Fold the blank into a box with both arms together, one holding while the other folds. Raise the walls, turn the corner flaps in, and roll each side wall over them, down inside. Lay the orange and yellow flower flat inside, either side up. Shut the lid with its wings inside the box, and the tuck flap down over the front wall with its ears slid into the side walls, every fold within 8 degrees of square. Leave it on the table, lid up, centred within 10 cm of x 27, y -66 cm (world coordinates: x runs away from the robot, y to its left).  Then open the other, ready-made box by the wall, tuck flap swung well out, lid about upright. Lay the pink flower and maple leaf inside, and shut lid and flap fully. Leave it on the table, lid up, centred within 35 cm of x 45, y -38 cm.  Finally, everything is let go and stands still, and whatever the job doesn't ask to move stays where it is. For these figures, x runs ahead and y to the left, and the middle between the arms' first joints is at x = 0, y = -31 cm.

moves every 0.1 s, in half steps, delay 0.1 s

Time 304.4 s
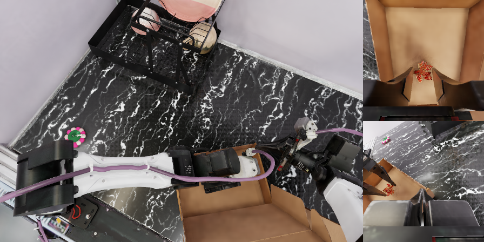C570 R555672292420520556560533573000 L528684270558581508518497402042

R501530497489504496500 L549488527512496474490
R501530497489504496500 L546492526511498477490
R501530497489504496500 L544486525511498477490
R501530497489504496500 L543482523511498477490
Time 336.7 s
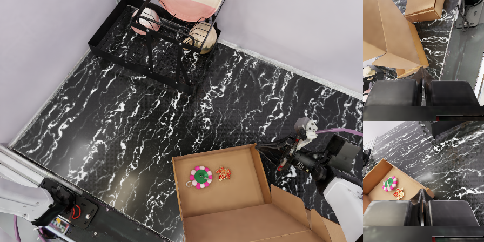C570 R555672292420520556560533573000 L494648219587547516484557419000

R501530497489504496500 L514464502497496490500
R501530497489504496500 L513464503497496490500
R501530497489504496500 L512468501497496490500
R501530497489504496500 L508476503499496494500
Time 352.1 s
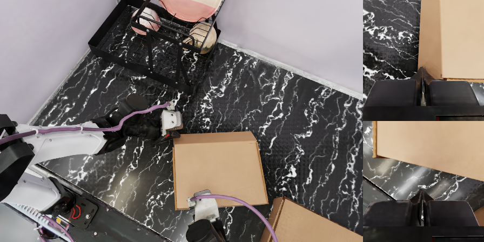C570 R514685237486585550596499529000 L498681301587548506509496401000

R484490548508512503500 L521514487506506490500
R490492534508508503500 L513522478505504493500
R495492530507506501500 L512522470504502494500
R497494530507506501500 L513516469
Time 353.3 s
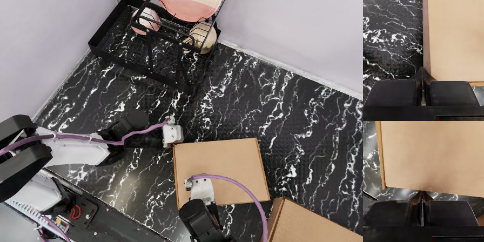C570 R512685246489586550597499522000 L500685297590543510509503400000

R488488548511498504500 L507504479491506500500
R487488547511498504500 L509504478491508500500
R487486545513498504500 L508506476491508500500
R486484543516498505500 L509506473491510500500
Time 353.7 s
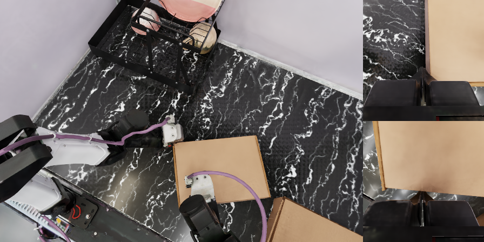C570 R512685246490587548597499522000 L500685298589543512511504401000

R486484543516498505500 L509506473491510500500
R486484543516498505500 L509506473491510500500
R486484543516498505500 L509506473491510500500
R486484543516498505500 L507506474491510500500
R486484543516498505500 L508504476491510500500
R493484521516496505500 L506504486491506500500
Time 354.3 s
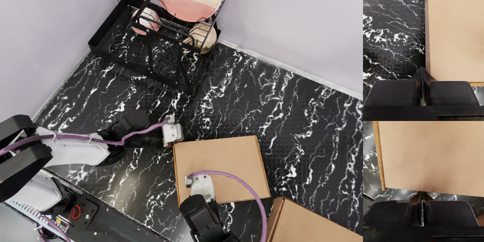C570 R512685246490587548597499522000 L500685298589543512511503401000

R499484498516492505500 L504504498491504500500
R506486477516490505500 L502504508491500500500
R511486459513488504500 L500504522494496501500
R507450461508490503500 L502450535499492498500
R501418466502490499500 L504396538503490496500
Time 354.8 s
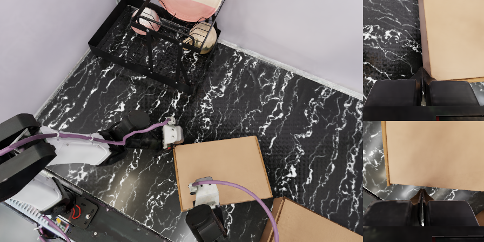C570 R514681243485582555597501524000 L499688294589546505507497400000

R497398472497492495500 L493360526506490495500
R495386480497494495500 L479340515510490493500
R500420478495496494500 L460386500505490497500
R510460475491498491500 L452442493500490504500
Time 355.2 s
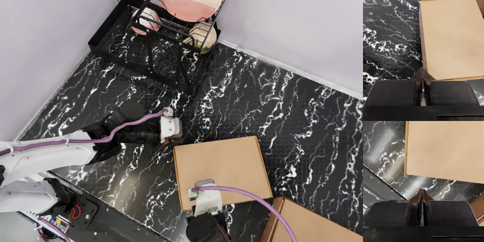C570 R512665243482580557596502527000 L499668294591541506507499400000

R514488475490500489500 L455480495497488508500
R509494482494500492500 L460494500497488508500
R503488492 L463494503501488506500
R501486497 L468494507503488505500
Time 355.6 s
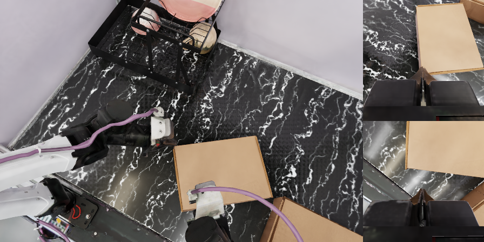C570 R513662239484584553596501528000 L494663290590542505506498400000

R500484500 L471492510504488503500
R498484501 L474492511504488503500
R499482503 L474494511504488503500
R497482504 L474490511505488502500
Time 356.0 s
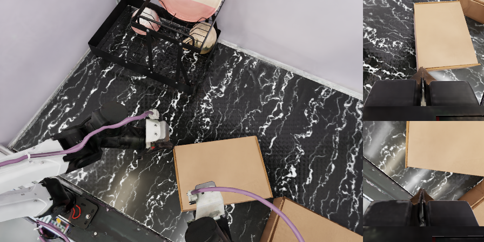C570 R513661239485584552596500528000 L492662288590543504506497400000

R497484504 L479492517505488502500
R497488504 L483496520505488502500
R499492503 L487500524505488502500
R499494503 L487500524505488502500
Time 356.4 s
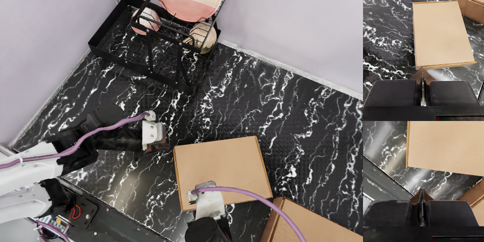C570 R513659239485584552596500528000 L491661287590544504506497400000

R497492504 L490498525505488502500
R497492504 L490498525506488499500
R497494504 L491498522506488499500
L493496521506490499500
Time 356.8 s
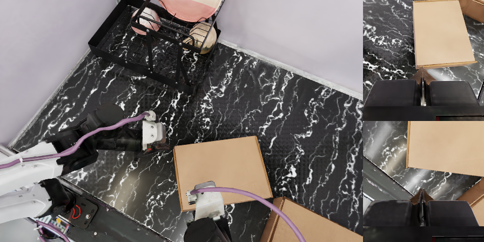C570 R513658239485583554596500528000 L490662287589544506508497400000

L497492517505492497500
L502492513504496498500
L504492507
L504494503
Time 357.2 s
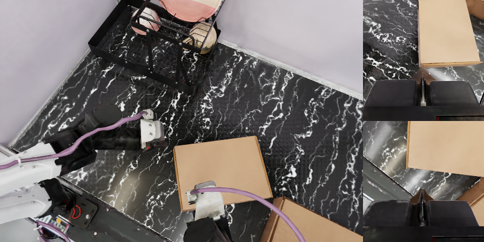C570 R513658240485583554596499527000 L489661289589545510512499401000

L504494503
L504494500
L503494501
L503496501
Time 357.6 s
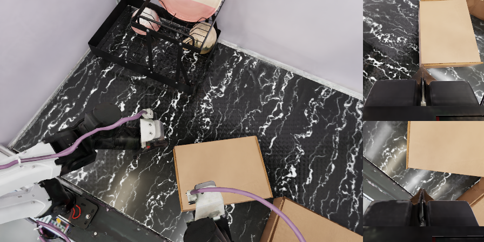C570 R513658240485583554596499527000 L489661290589544510512499401000

L502496499
L502496499
L502496499
L502496499
L502496499
L502496499
L502496499
L502496499
L502496499
L502496499
R499494498500500500540 L495492494500502500540
R499486498500500500540 L483488488500500500540
R499480498500500500540 L474486484500500500540
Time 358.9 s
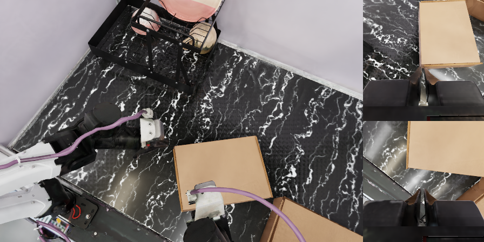C570 R513658239485583554596499527022 L489660289589544510511499401022

R500472500500500500540 L468486480500500500540
R502480499499500498540 L474500484497500504540
R504482498497500499531 L473514482495500507531
R504486496496500497509 L474522479494502510509
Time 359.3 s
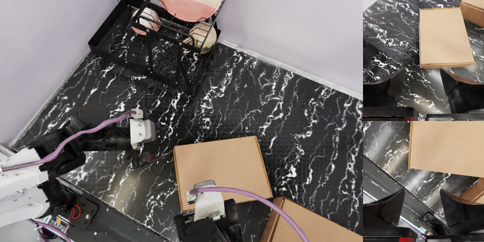C570 R512655240485583554596500528082 L486654288591540511512501401082

R505484497 L472520480494500510500
R504486498 L477518485495500507500
R504488498 L477520485496500506500
R505488497 L478522487495500507500
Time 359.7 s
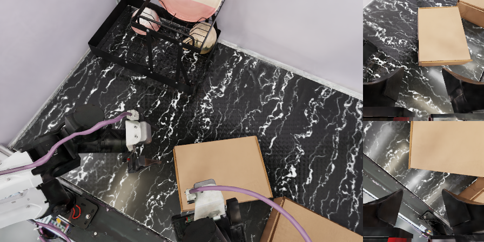C570 R512653240485583554596500528085 L484653287591540511512501401085

R504486498 L476520483496502509500
R504484498 L474522484496502509500
R504488498 L479526484496502509500
R504494498 L483526488497500508500
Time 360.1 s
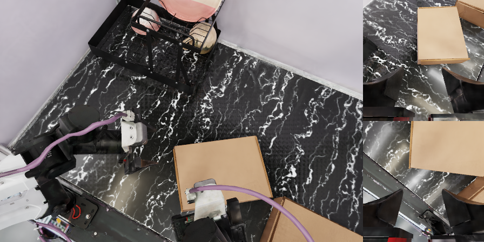C570 R512652240485583554596499528085 L482652285591540511512500401085

R504496498 L488526490497502508500
R504498498 L489528492497502508500
R504496498 L490530494497502508500
L492528493497502508500
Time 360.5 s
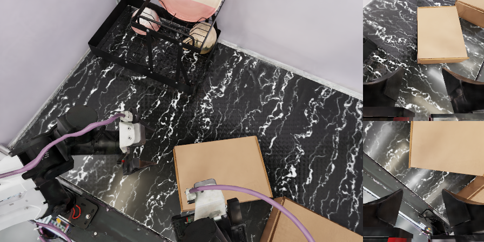C570 R513651239485583553596499528085 L482652285591541511512500401085

L492526493496500506500
L492526493496500506500
L493522495496500504500
L496510497
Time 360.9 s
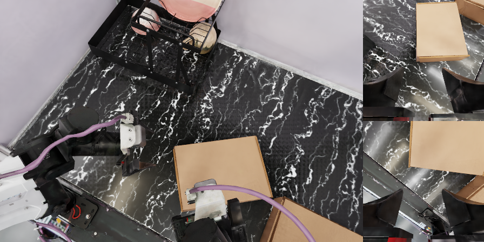C570 R513651239486584553596499528085 L481655284590543510511499401085

hold
hold
hold
hold
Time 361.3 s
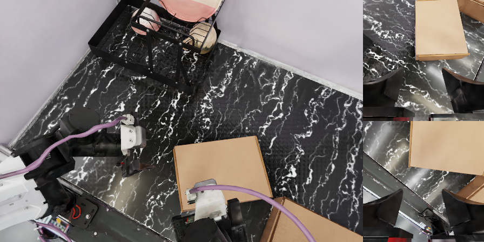C570 R513651239486584553596499528085 L480656284589544510511499401085

hold
hold
hold
hold
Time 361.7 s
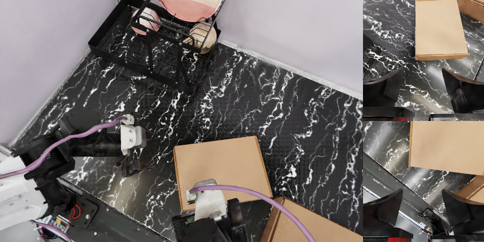C570 R513651239486584553596499528085 L480656284589544510511499401085

hold
hold
hold
hold
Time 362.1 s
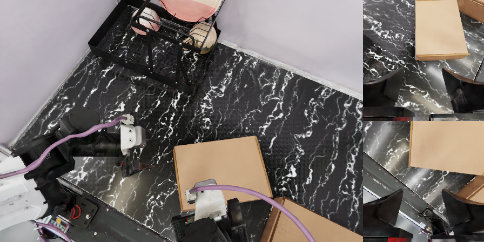C570 R513651239485584553596499528085 L480656284589544510511499401085

hold
hold
hold
hold
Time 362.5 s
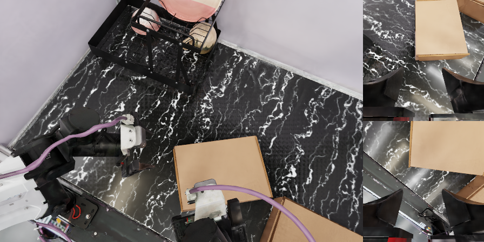C570 R513651239485584553596499528085 L480656284589544510511499401085

done
